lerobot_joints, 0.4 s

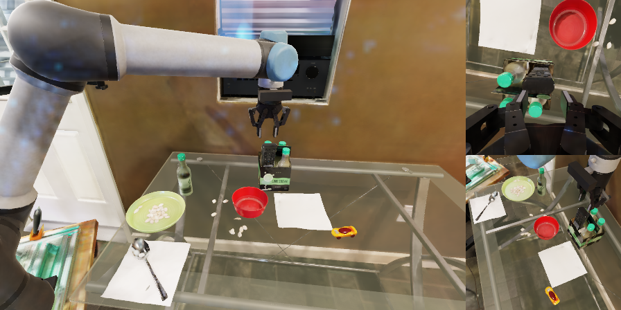R joints -175 -55 62 263 -90 114, 720 197 230, 0 -1 -100, -94 33 -1, 43. Camera 342 -405 549, 33 80 -50, 92 -39 -1
{"j1.pos": -175.0, "j2.pos": -54.6, "j3.pos": 61.6, "j4.pos": 262.9, "j5.pos": -90.3, "j6.pos": 114.1, "grip.pos": 50}

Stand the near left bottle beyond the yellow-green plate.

{"j1.pos": -172.3, "j2.pos": -46.9, "j3.pos": 52.5, "j4.pos": 264.8, "j5.pos": -90.0, "j6.pos": 118.4, "grip.pos": 50}
